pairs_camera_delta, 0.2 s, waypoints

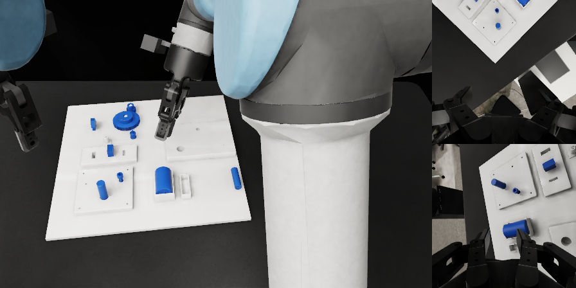R -97 -28 830, -32 93 19, 9 -17 98, 38. L -277 -21 589, -3 72 70, 77 46 -45, 85. Camera 697, 1 -71 -70

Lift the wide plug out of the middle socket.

R: position x=+2 y=-25 z=-4 rotation rx=-8.9 ry=+1.0 rz=+6.0 grip=-1 | L: position x=+0 y=+0 z=+0
